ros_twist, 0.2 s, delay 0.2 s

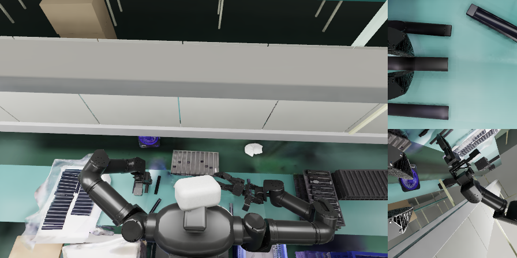R 283 -107 318, 34 94 0, 47 -17 86, 44. L 320 328 34, 0 0 -100, 0 100 0, 20. Camera -83 7 1436, 52 1 -85, 3 -100 1

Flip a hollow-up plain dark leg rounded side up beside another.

right_twist: {linear: {x: 0.000, y: 0.000, z: 0.000}, angular: {x: 0.00, y: 0.00, z: 0.00}}
right_gripper: {position: 0.045}
left_twist: {linear: {x: -0.005, y: -0.004, z: -0.027}, angular: {x: 0.00, y: 0.00, z: 0.01}}
left_gripper: {position: 0.034}
